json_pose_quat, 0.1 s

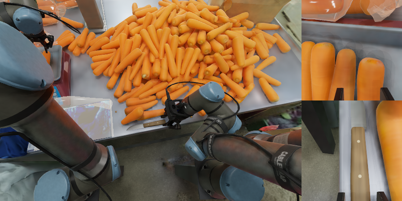R 264 -84 37, -8 50 -86, 99 16 0, 37. L 606 536 177, -6 37 -93, 23 -90 -37, 43. Camera 72 -5 747, 40 -2 -92, -2 -100 1
{"right": {"position": [0.264, -0.084, 0.037], "rotation": [0.201, -0.626, -0.735, -0.168], "gripper": 0.037}, "left": {"position": [0.606, 0.536, 0.177], "rotation": [0.189, -0.974, -0.121, 0.006], "gripper": 0.043}}

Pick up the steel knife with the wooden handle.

{"right": {"position": [0.263, -0.079, 0.027], "rotation": [0.200, -0.626, -0.735, -0.166], "gripper": 0.038}, "left": {"rotation": [0.188, -0.975, -0.121, 0.006], "gripper": 0.042}}
